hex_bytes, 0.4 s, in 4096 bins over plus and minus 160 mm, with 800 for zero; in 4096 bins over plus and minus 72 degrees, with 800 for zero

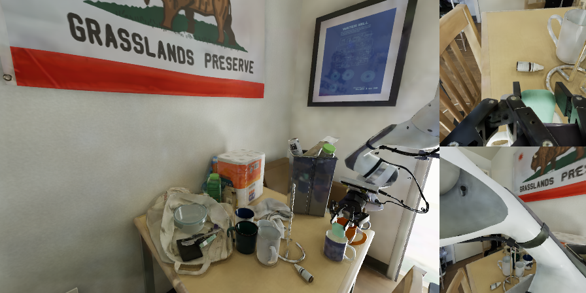R 482 450 617, -74 47 -49, -55 2 84, 43. Camera 604, 0 22 98, 100 -1 0

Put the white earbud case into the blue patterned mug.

6DF7FA8948098067FEF56
